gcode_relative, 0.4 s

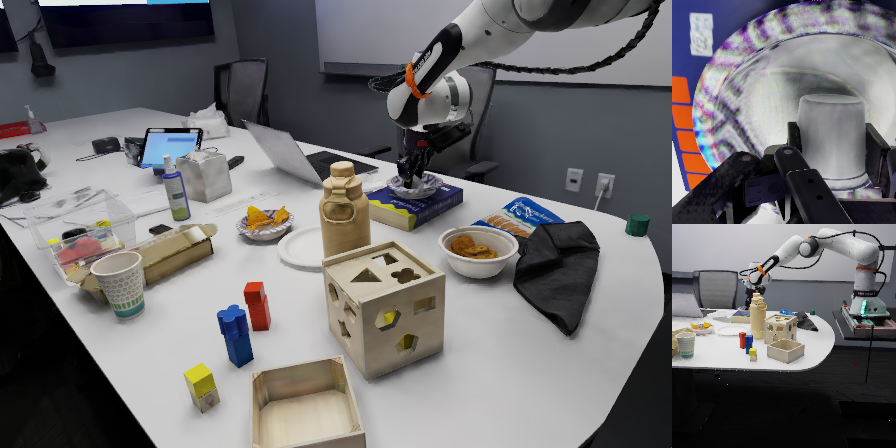R 754 -329 80, 23 -10 -97, 0 99 -10, 39. Camera 78 555 481, 68 -60 -42, -69 -72 -8

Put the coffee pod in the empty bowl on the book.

G91 G1 X1.5 Y-0.1 Z0.5 A0.0 B-0.1 C0.0 S6.3
